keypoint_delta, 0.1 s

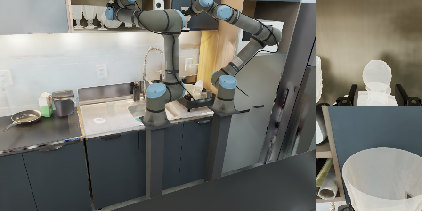R 209 105 1811, -28 34 89, 95 0 30, 64. L -358 68 1908, -58 25 78, 80 0 60, 56. Camera 888, 1 42 91, 100 -3 0

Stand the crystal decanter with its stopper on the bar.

R500500500538500512461500488 L500500500468503476532503524
